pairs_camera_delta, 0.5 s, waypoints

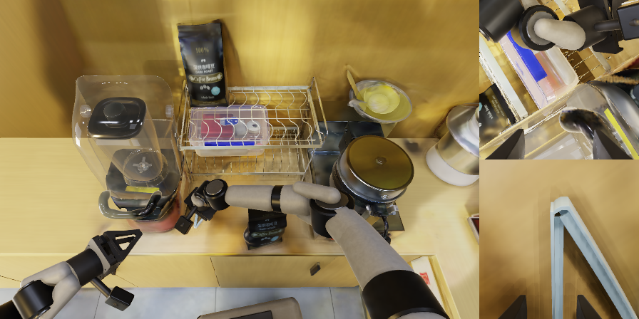R -115 181 938, -1 54 84, -82 -49 30, 26. L -234 173 620, 56 -29 78, -55 58 61, 35. Base. Camera 916, 1 -54 -84

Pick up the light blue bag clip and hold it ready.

R: position x=+0 y=+9 z=+15 grip=-1 | L: position x=+0 y=+0 z=+0 grip=+1 | base forward=+0 left=+0 turn_left=+0.0
